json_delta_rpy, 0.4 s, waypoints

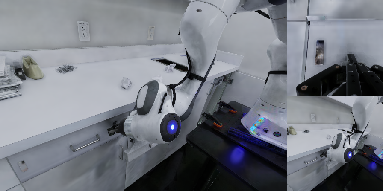R 426 498 -108, 79 -5 -62, 8 100 1, 0. Camera 28 756 327, 60 -63 -49, -67 -73 10

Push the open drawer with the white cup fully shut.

{"arm": {"position": {"x": 1.5, "y": 6.5, "z": -5.5}, "rotation": {"roll": -0.8, "pitch": 0.2, "yaw": 1.5}}}
